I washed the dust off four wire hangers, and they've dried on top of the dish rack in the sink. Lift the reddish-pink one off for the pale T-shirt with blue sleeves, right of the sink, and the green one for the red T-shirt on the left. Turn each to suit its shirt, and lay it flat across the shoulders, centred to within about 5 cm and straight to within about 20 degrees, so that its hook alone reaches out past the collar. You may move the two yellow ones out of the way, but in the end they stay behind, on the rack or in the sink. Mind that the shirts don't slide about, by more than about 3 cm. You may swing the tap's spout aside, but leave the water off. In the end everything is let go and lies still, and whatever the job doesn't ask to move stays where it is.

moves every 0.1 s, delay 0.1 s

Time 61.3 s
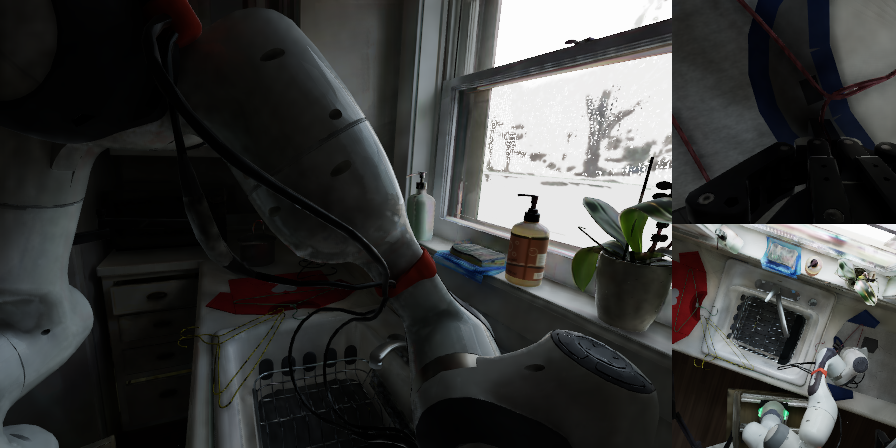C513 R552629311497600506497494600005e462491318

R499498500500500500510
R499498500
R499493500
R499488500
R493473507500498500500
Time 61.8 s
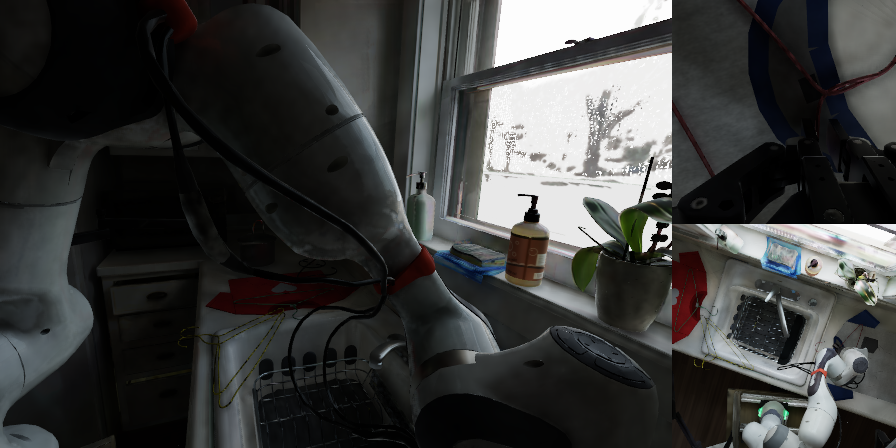C513 R553627311498600506497494600015e460489319

R487459513500496501500
R471453530500492501500
R458452544499488501500
R446456555498485501500
R439461560498483501500
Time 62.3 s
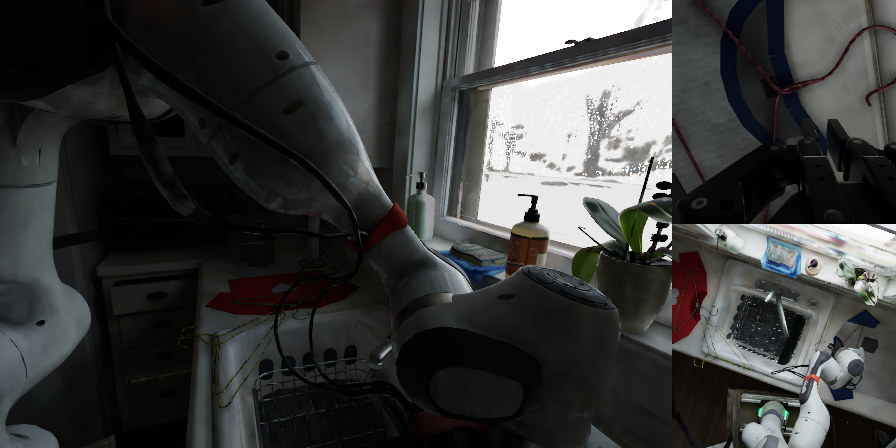C513 R548615321499600507490493599015e450484320

R437465561497484501500
R437468560497484500500
R439473560496485500500
R441477561496485500500
R443482562496486499500
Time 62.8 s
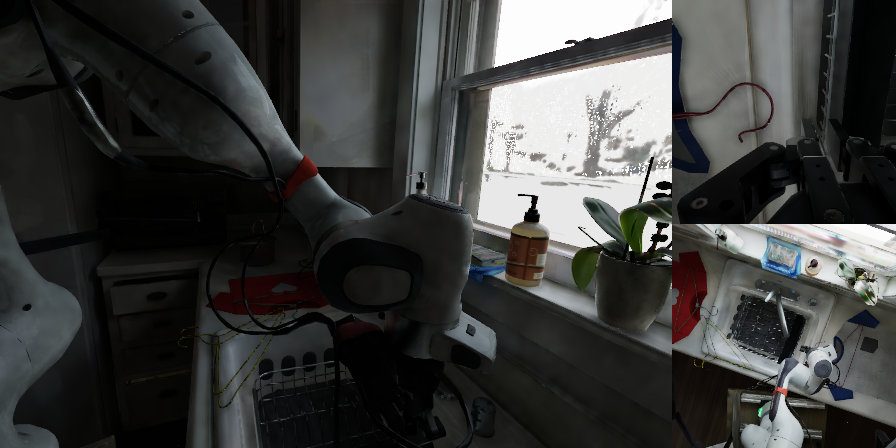C513 R525602351498600507466493594015e428477324

R445486563496486499500
R446491565496487499500
R448494566497488500500
R449498568497488500500
R451501570498489500500
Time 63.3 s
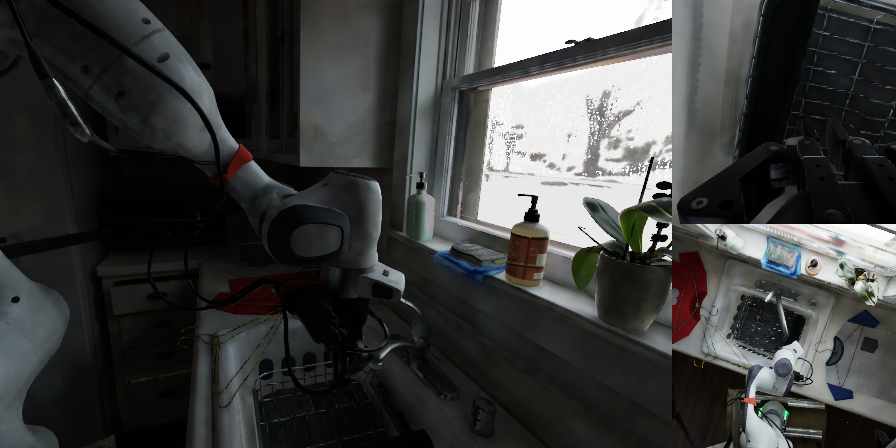C513 R507600375499600504449496586015e416476325

R452503571498489500500
R453505572498490500500
R453507573499490500500
R454509576499490500500
R454511578500491501500
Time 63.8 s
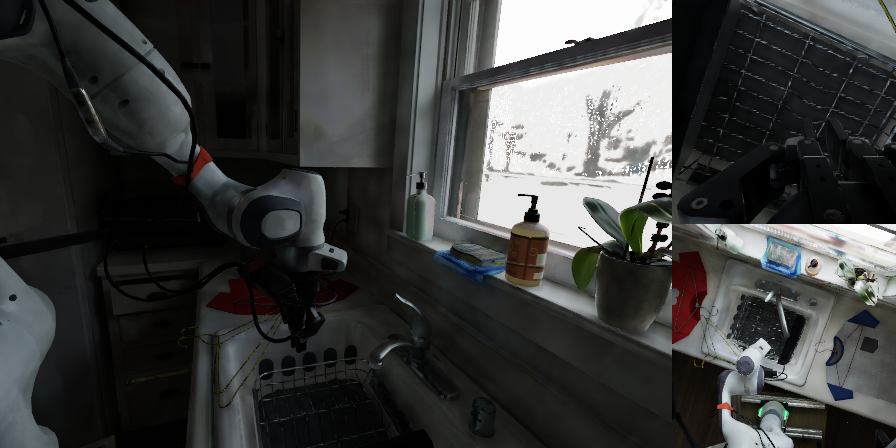C513 R484601402500600502433499574015e414476328

R454513579499491501500
R453515578499492501500
R451517577499492500500
R449519576499492500500
R446520575499493500500
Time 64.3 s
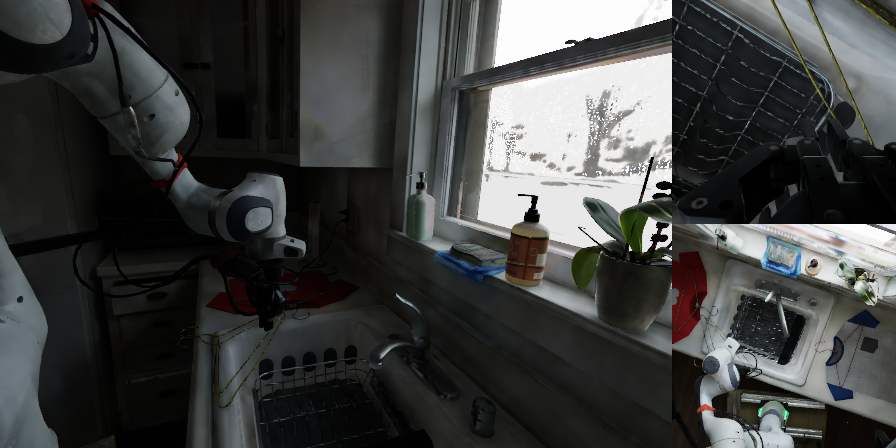C513 R463606427500600501424500565015e420478336

R450523571499494501500
R454526567499495501500
R467531555499497502500
R478535545
R491532532
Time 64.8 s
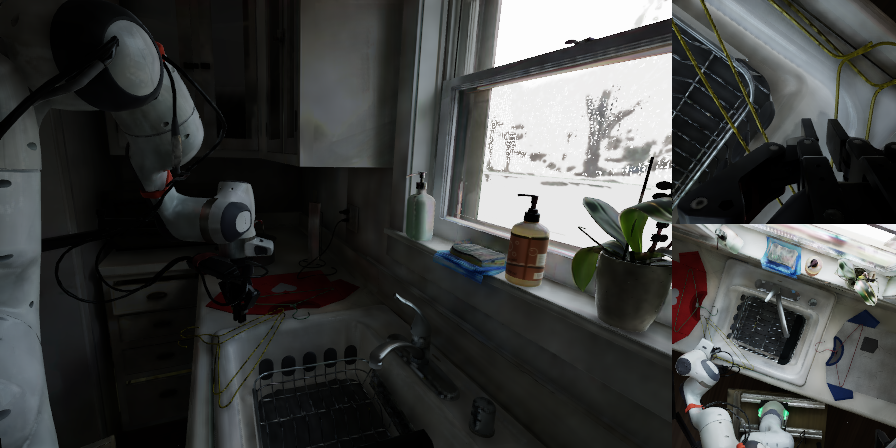C513 R446613444501600500418501558015e428481347

R500527524
R505517518
R506509516
R505504514
R505501514
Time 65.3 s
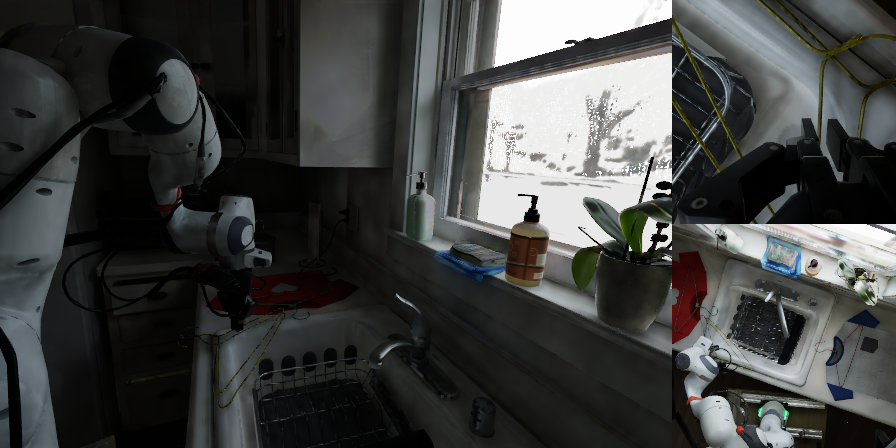C513 R443620447498600499418499557015e434485354

R505501513
R505501512
R504502510
R502503507
R501502504
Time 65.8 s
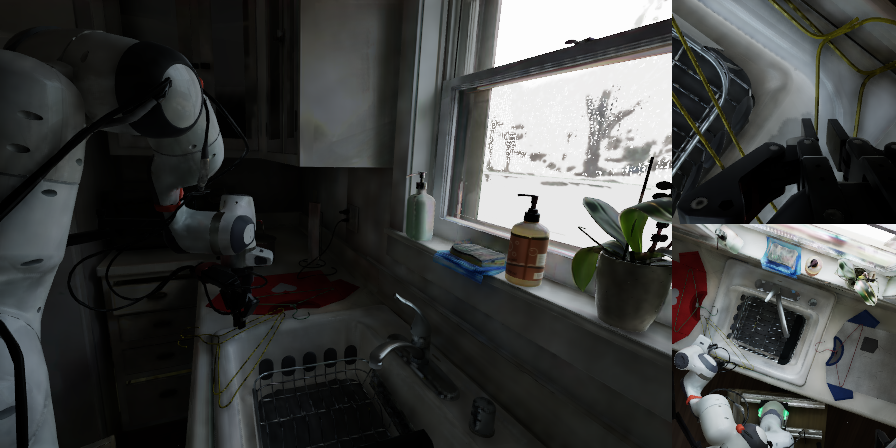C513 R444620450500600500419500559015e435486355

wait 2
R500498497
R500498497
R500498497
R500498497
R500498497
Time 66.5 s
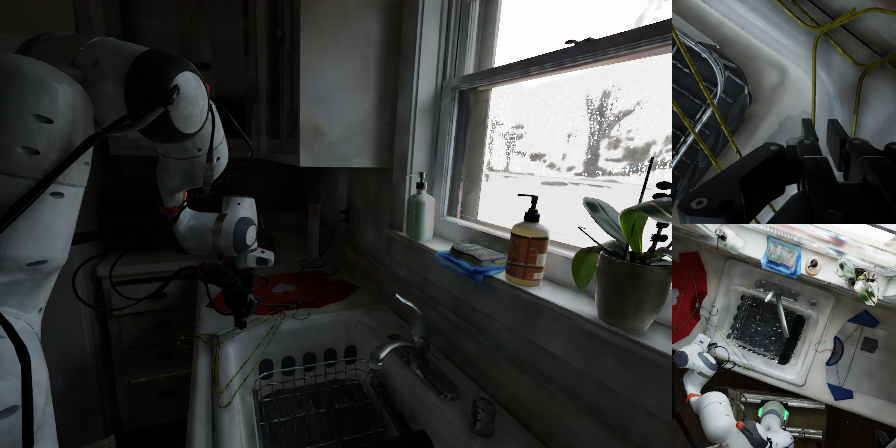C513 R444621451499600500419499559015e436487356

R501498497
R501498498
R501498498
R501498499
R500498499
R500499499
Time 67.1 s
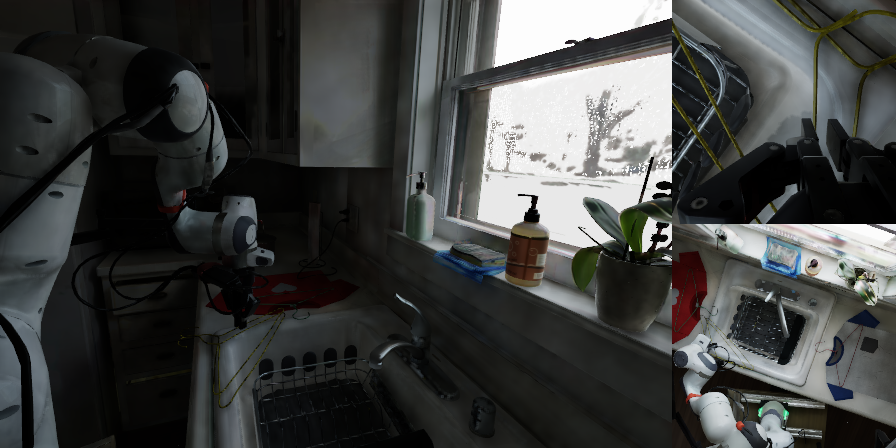C513 R445621451499600499419500559015e436487356

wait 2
R499501498
R499501498
R499504497500499500500
R498507496
R498510496
R498512498
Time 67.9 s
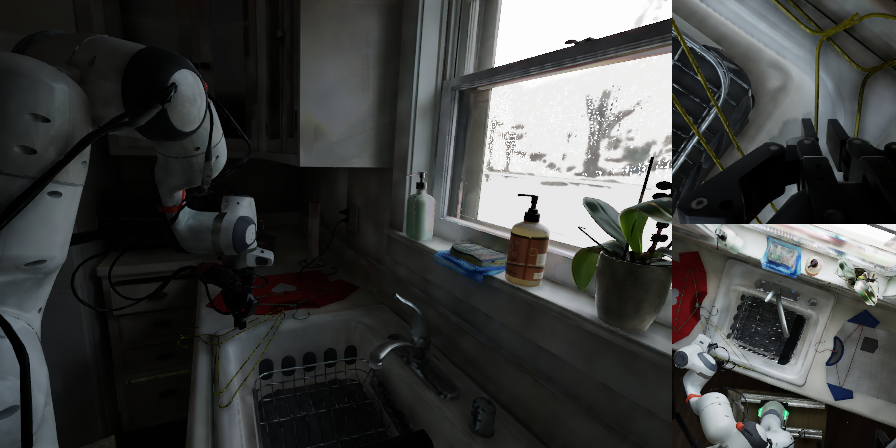C513 R444621450499600499419500559015e436487356

R499512500501499501500
R499513502
R499515504
R499514506
R499513507503499501500
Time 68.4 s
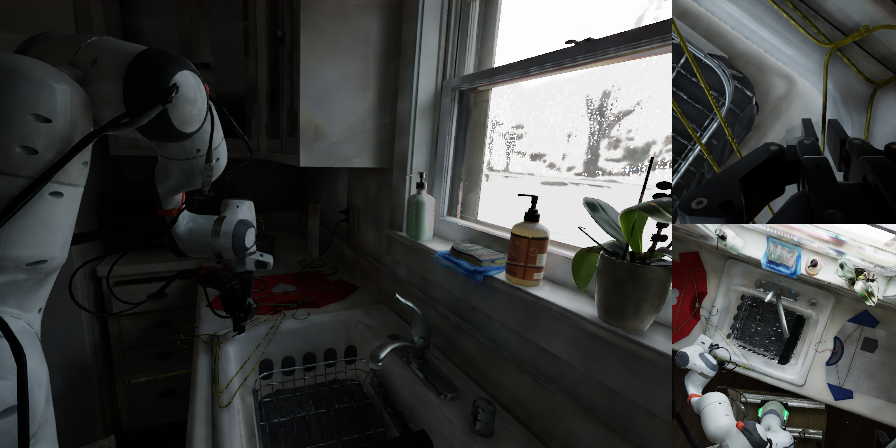C513 R444623448500600497419501558015e436487356

R499511507503500501500
R499509507503500501500
R499508507503500500500
R499507507503500500500
R498507507
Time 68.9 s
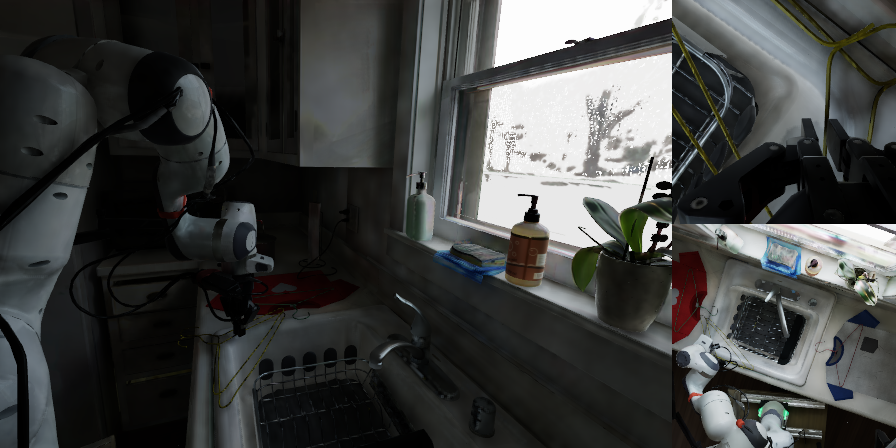C513 R445625449500600498418501558015e437488357

R498506505
R499505503
R500502502
hold
hold
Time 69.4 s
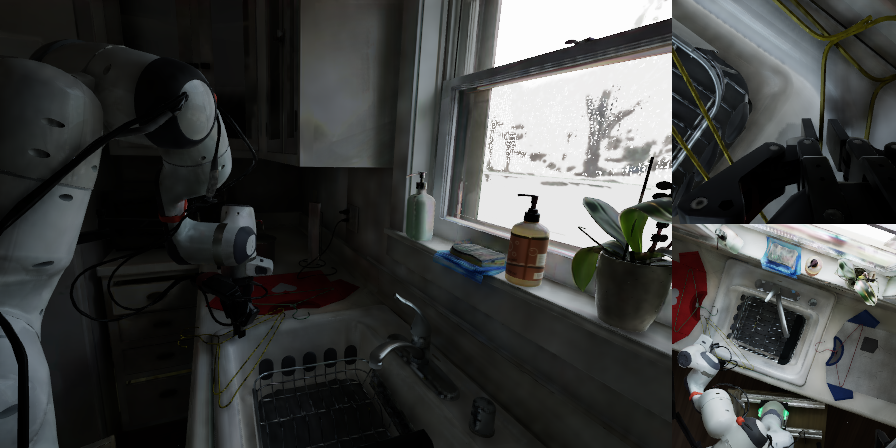C513 R444627450499600500418499558015e438488358

hold
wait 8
R500499500500500500485
R500499499500500500485
R500500499500500500488
hold
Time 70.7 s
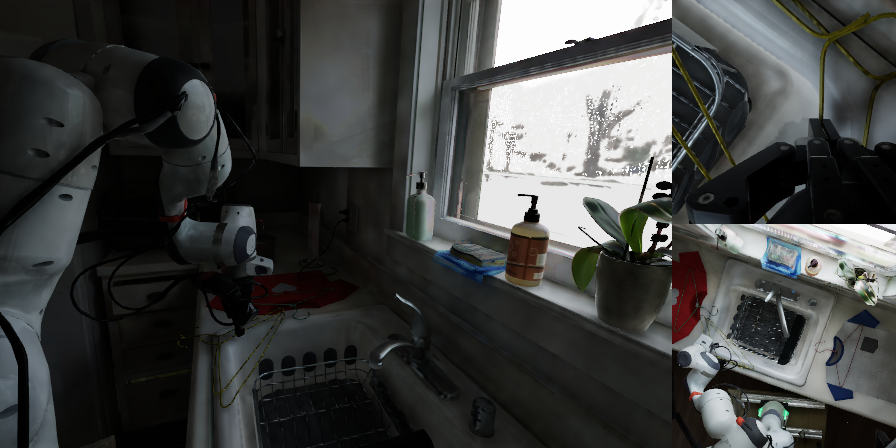C513 R444626450499600500418499558004e438488358

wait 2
R500497499
R500493499
R500484499
R499475498
R498473497
R498474495
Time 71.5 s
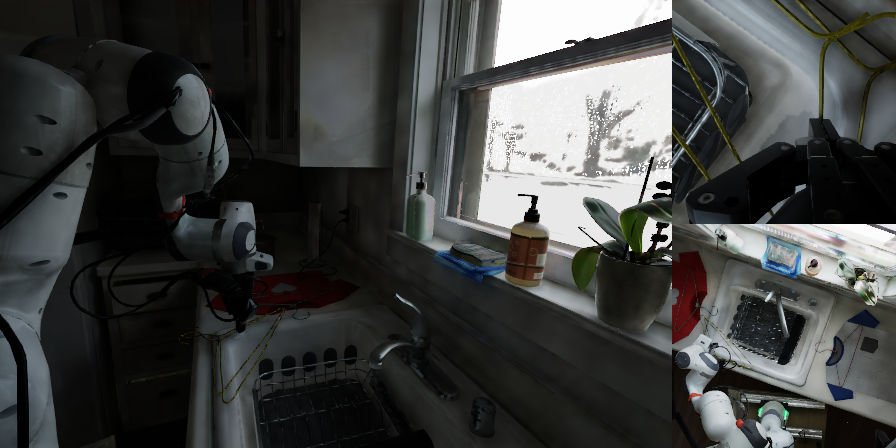C513 R444622451501600502419500559004e436487356

R499483495498499502496
R499491494498498503496
R499497494498498503496
R499500495498498503496
R499500495498498503496
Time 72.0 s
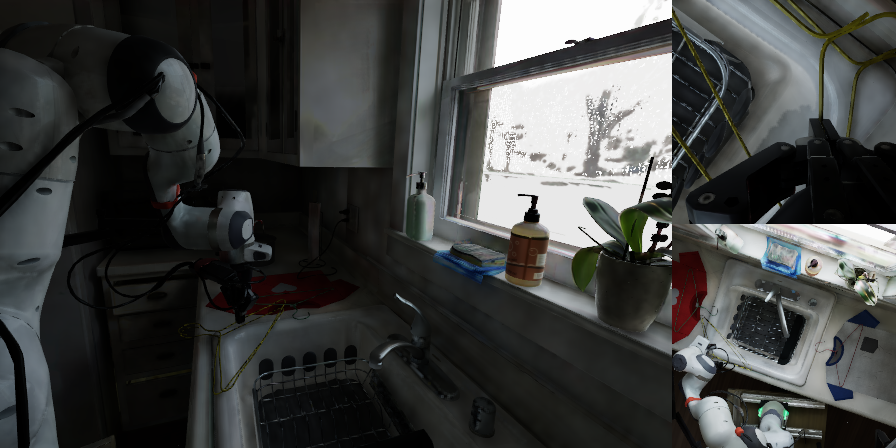C513 R445617451502600502419500559004e433485354

R498500495498498503496
R499500496498499503496
R499500498
hold
hold
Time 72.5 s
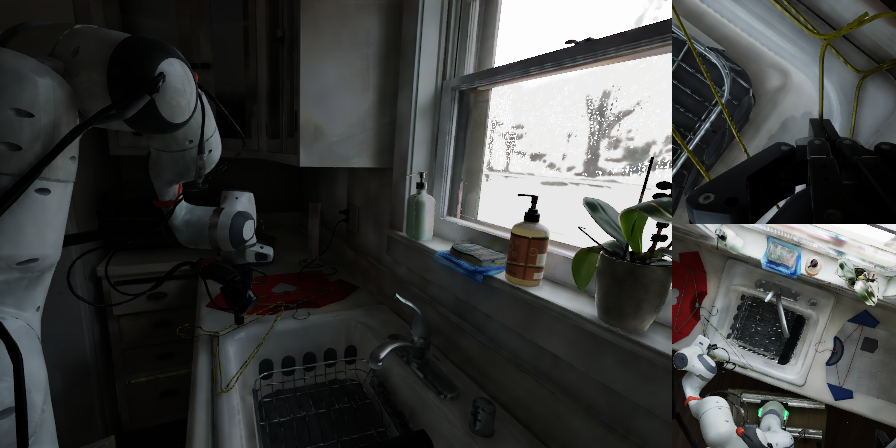C513 R444618450499600500418499558004e434485353

R499499502
R500499502
hold
hold
hold
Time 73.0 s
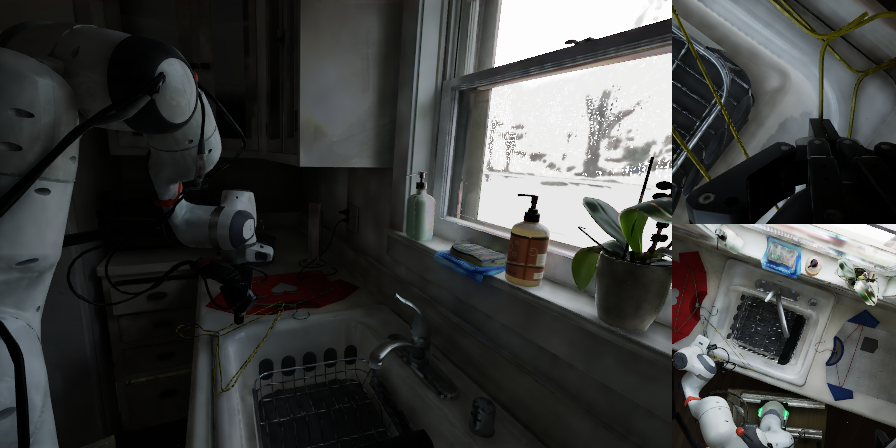C513 R444617450499600499418499558004e434485353

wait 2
R506501496500499499496
R512501493500497499496
R529501481499493498496
R544501471498490497496
R560501457497487495496
R570500447496484494496
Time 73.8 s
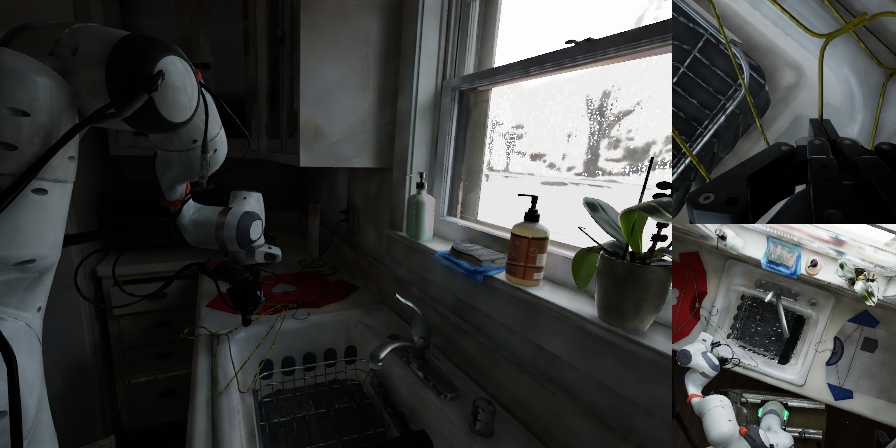C513 R454618445499600498414500551004e436485351

R574499441495482493496
R576499439495481492496
R570500444495482492496
R564503450495483493496
R551517461496486494496
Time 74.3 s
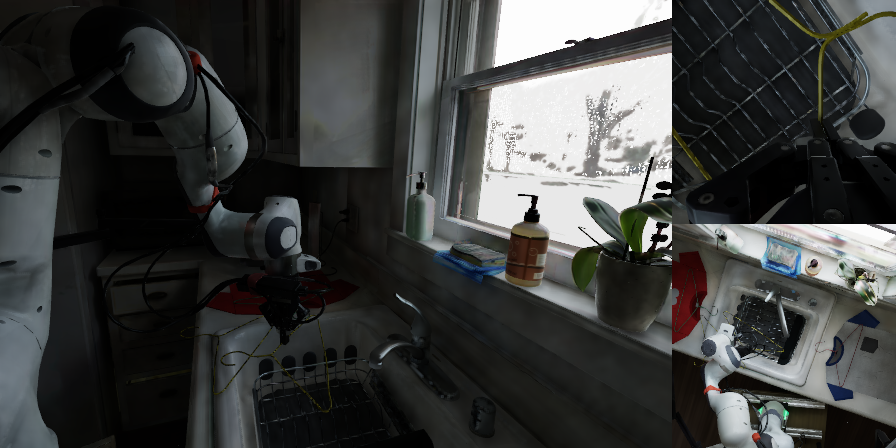C513 R480618428504600493406507534004e438483346

R542530469497488494496
R526545481499491496496
R515557491500493497496
R505556499501496499496
R501549503
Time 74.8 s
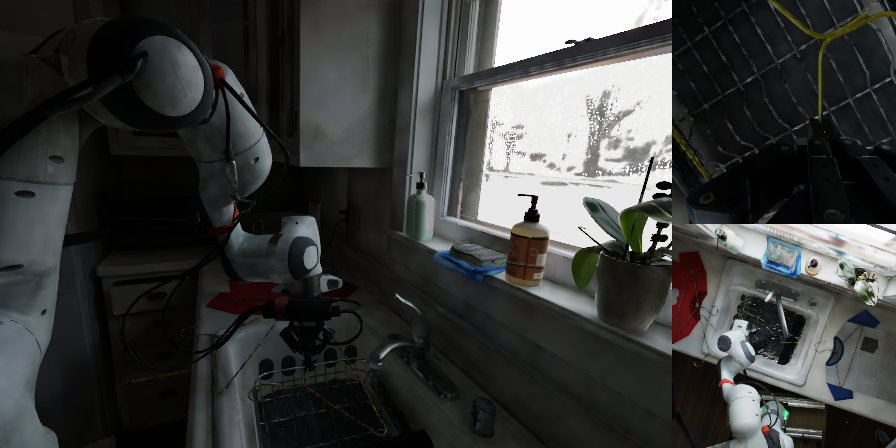C513 R494629416510599488403512523004e445486347

R499536507503499499496
R500524509503500498496
R501517510503500497496
R502513509502500497496
R501512508502500497496
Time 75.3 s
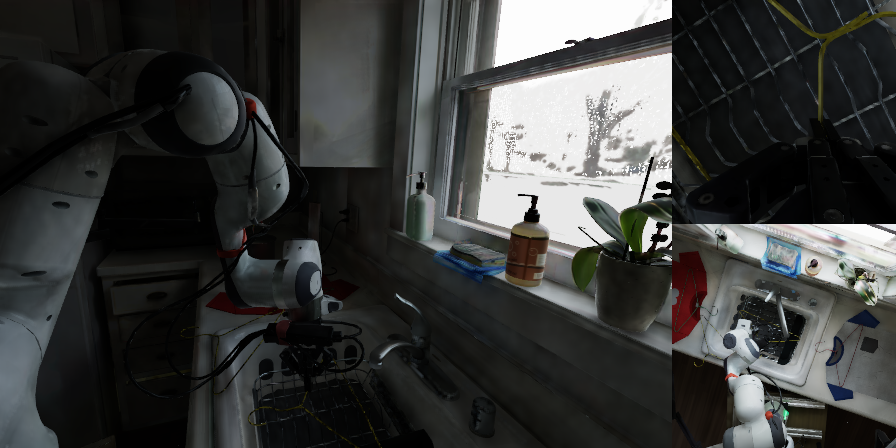C513 R493640415508599488403511521004e452491351

R501512508502500497496
R501510507503500497496
R501508507503500497496
R500506507503500497496
R500505507503500497496
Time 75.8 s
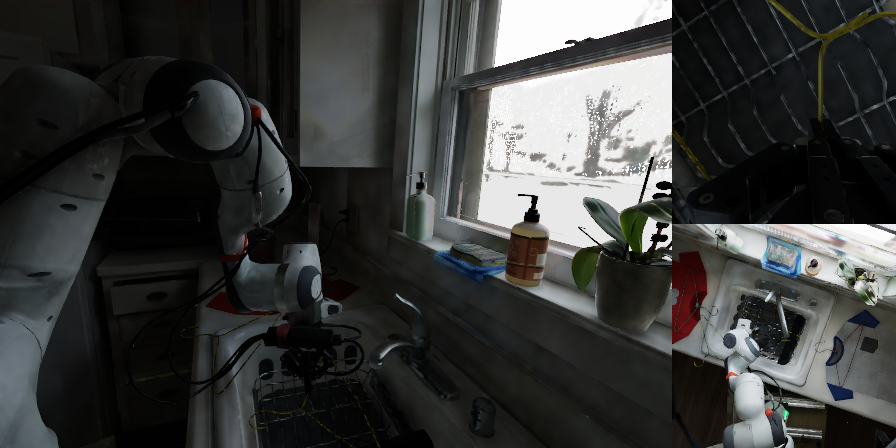C513 R494642416509599488403511521004e453492352

R500505507502500497496
R500505506502500498496
R499504505
R499503503
R500502501
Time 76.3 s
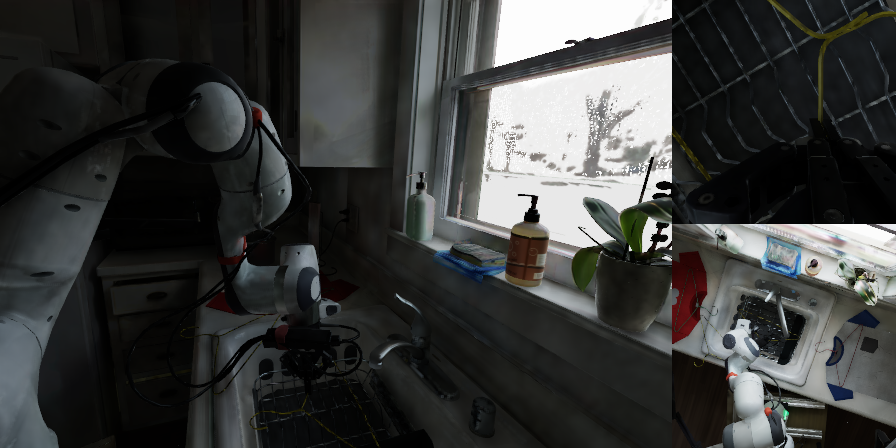C513 R493643417510599489403512521004e453493353

hold
hold
hold
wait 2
R500499500500500500514
R500498500500500500512
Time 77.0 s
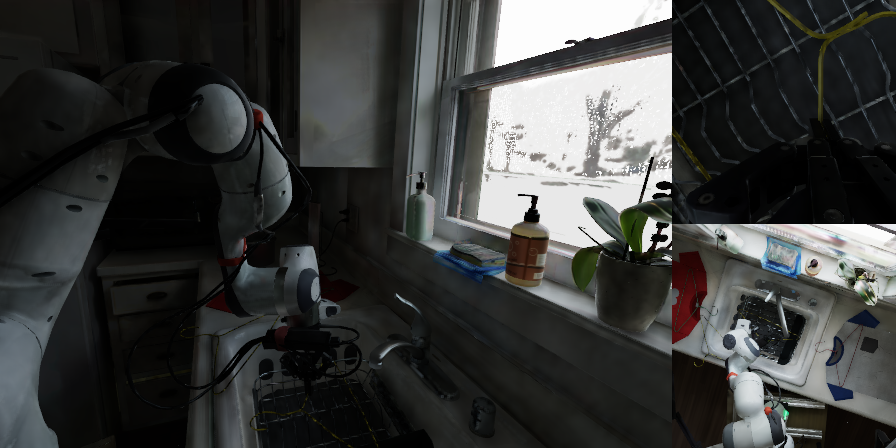C513 R494643417511599490403513521005e453493353

R500498500500500500511
R500498500
R499493500
R499487499
R497471502500501500500
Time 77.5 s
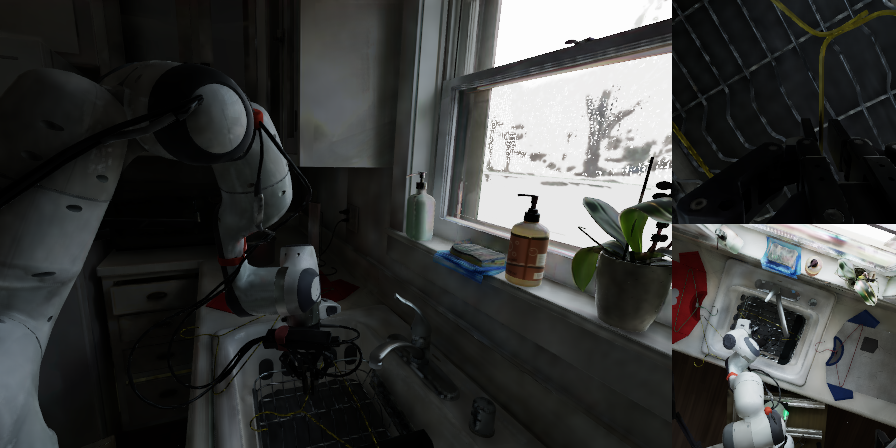C513 R494643418511599490403513522016e453493353

R494455505500502500500
R484443517501505501500
R476436527501507502500
R466443541501510503500
R460452550502512503500
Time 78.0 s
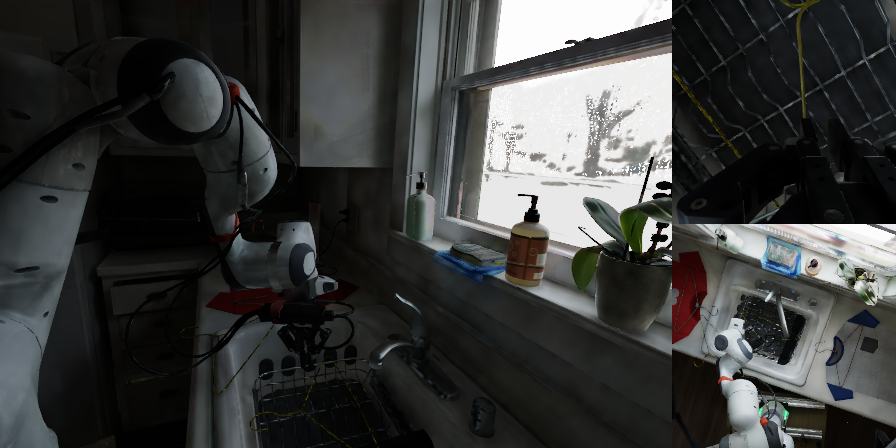C513 R490626428511599494405512529016e446488351

R455468559502515504500
R453481564502517505500
R453491567502519506500
R454499570502519507500
R455501571502519507500
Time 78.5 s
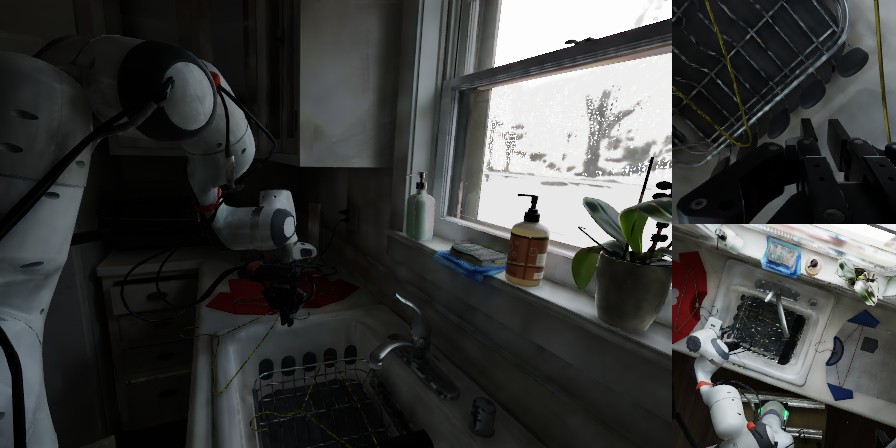C513 R475616449509600498411509545016e441488355

R457501571502519508500
R461501564501517507500
R466502557500515507500
R476513542499512506500
R484523529499509505500
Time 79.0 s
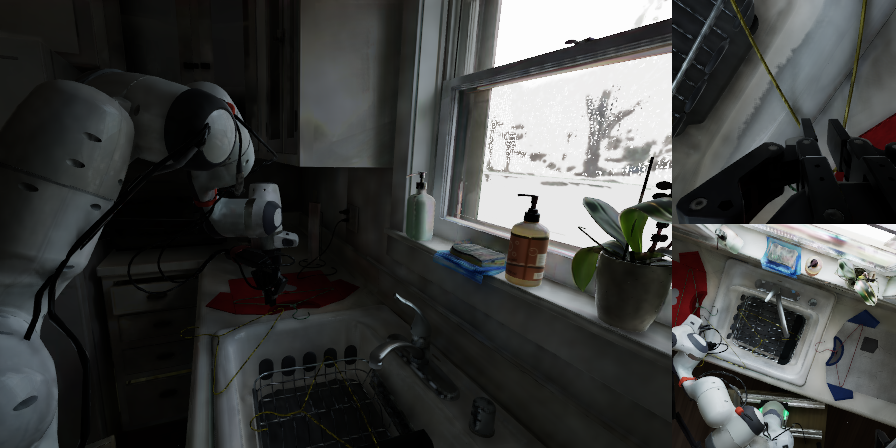C513 R459615475504600502423502563016e442496367

R492526516498506504500
R497524507498503503500
R500515504498502502500
R501507503
R500503503
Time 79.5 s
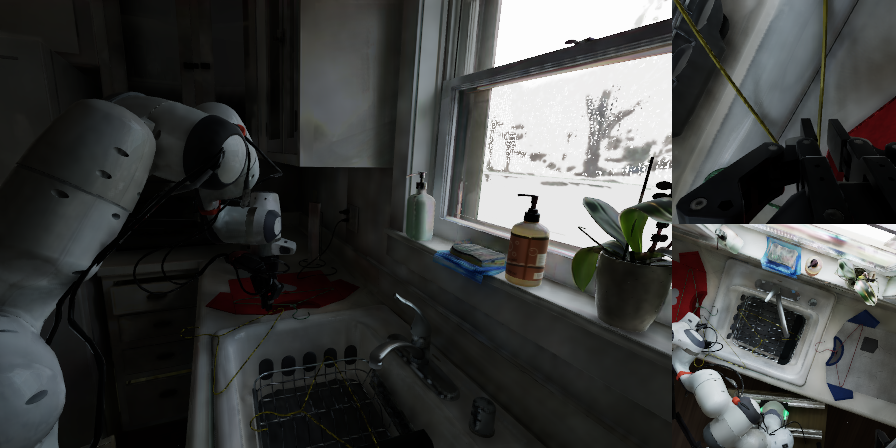C513 R457622479501600501425500567016e444502373

R499501502
R499501501
R499502501
R499502500
R499502499
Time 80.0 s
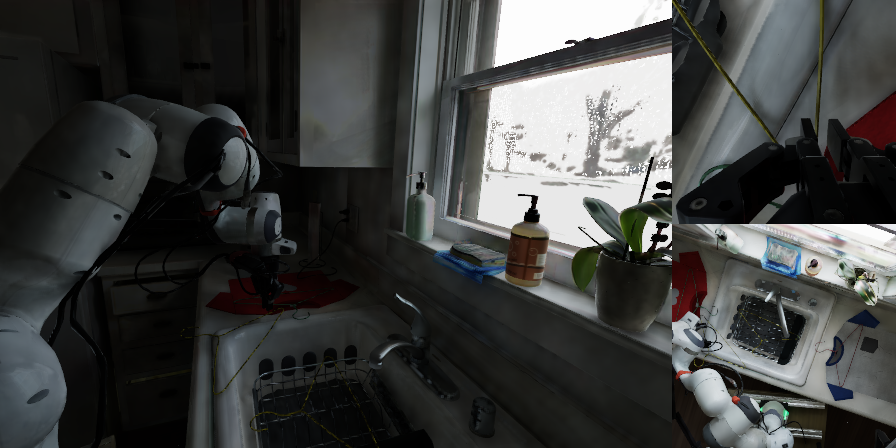C513 R457622480501600501426500567016e444502373

R499501498
R499499498
R499499499
R499498499
hold
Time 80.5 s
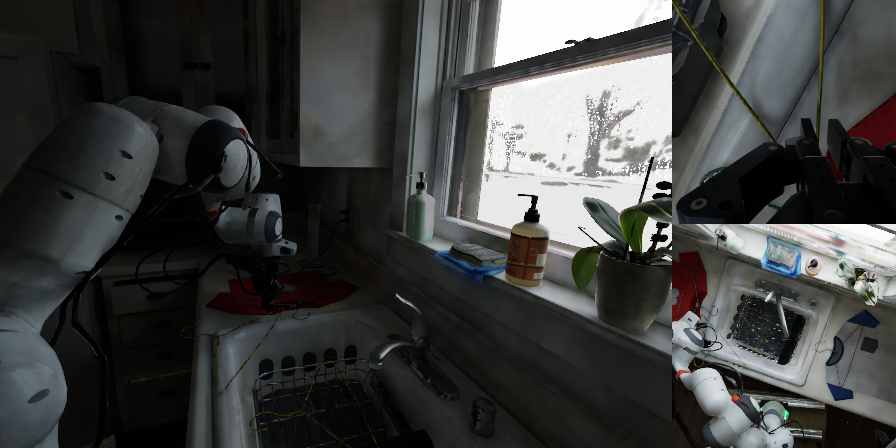C513 R457622479501600500426501567016e444503374

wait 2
R500502500
R500505501499499501500
R500509501
R500511502
R500513502
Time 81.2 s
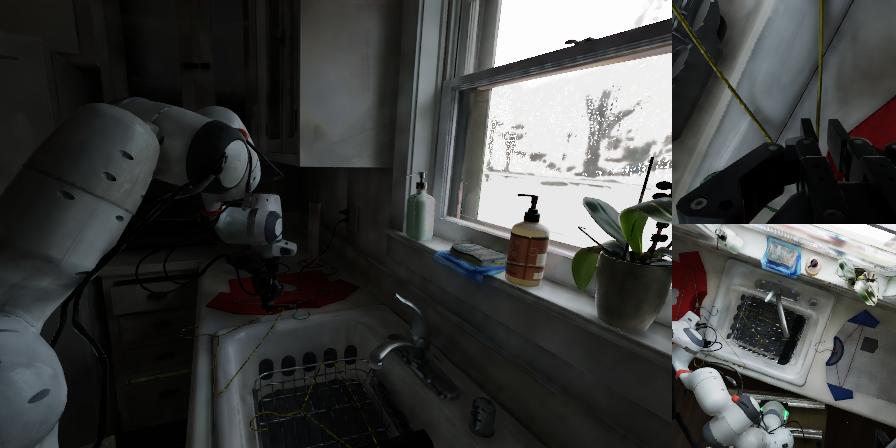C513 R457623479500600499426501567016e444503374

R501513502
R501512503
R501509504
R502507505
R502506505
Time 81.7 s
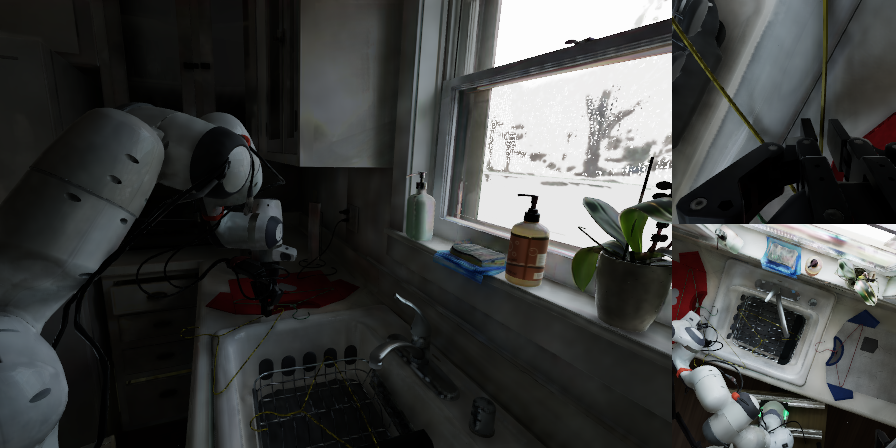C513 R457627478499600498426501568016e445505376

R502504505
R502504505
R502503505
R502503505
R502503505
R502502504
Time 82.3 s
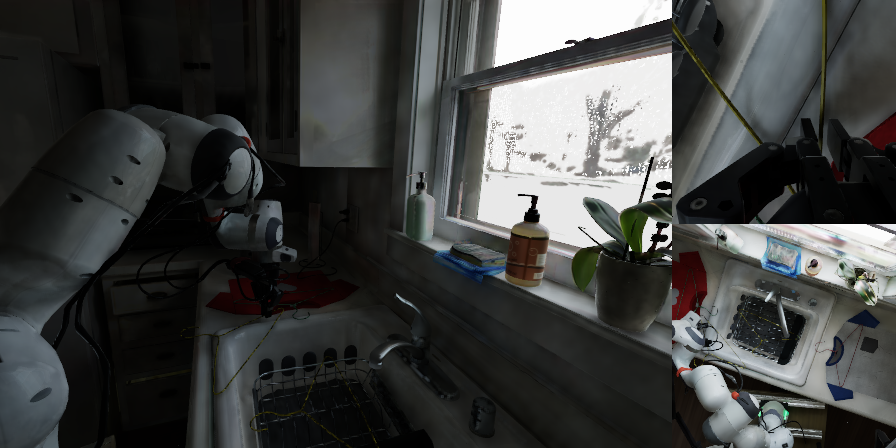C513 R457628479499600498426501568016e445505376

R502501502
R502500501
hold
hold
hold
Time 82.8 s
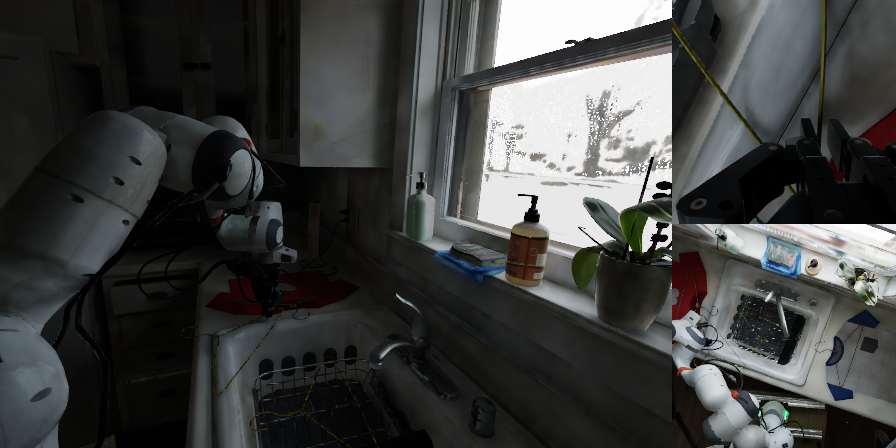C513 R457628480500600499426500567016e445506376

hold
hold
R500500499500500500484
R500500499500500500484
R500500499500500500487
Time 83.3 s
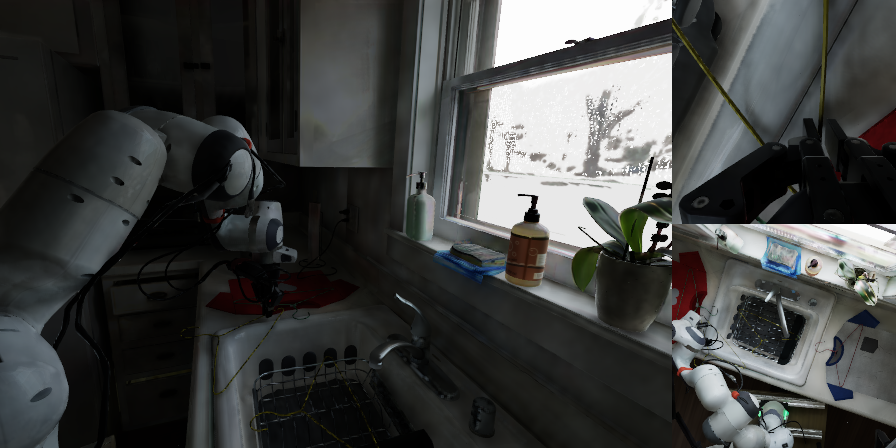C513 R457628480500600499425500567004e445506376

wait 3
R500496499
R500492499
R500481499
R500470499
R499466498
R497466495
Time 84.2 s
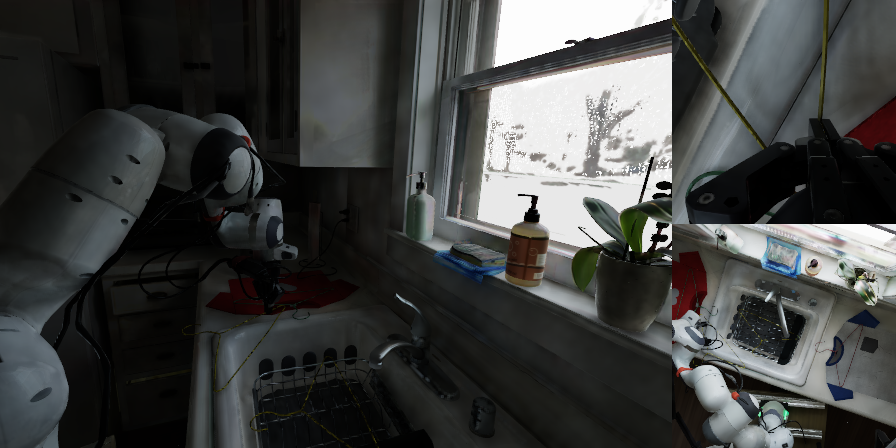C513 R458625481501600501425500566004e445505376

R496475492
R495484491497501502496
R495491491497501503496
R494495491497501503496
R494495492498501503496
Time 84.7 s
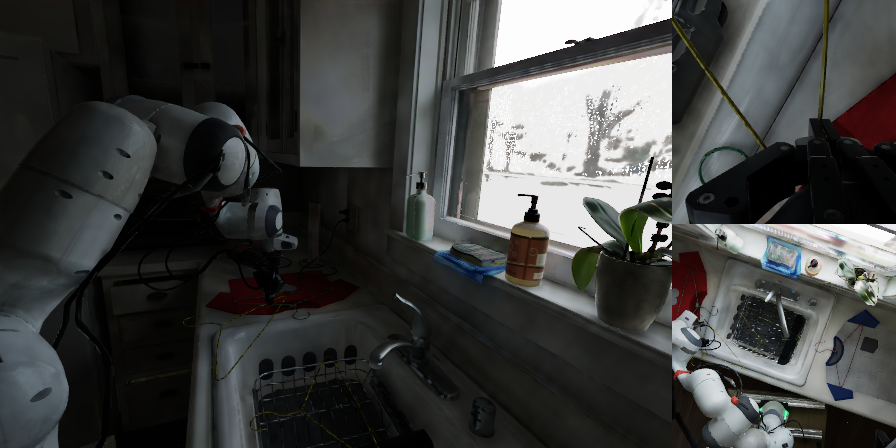C513 R459619482503600502425501566004e443502374

R494495492498501503496
R495495493498500502496
R497495494
R498496496
R499498498
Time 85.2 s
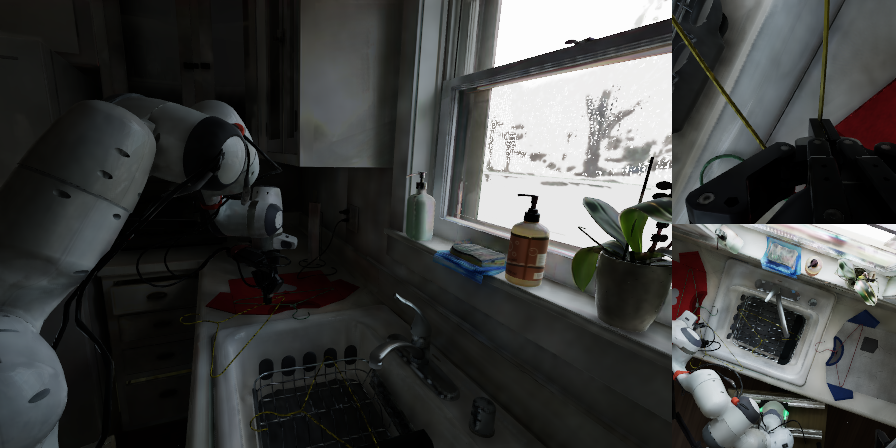C513 R457618480500600499425501567004e443502373

hold
R500502498
R500502498
hold
hold
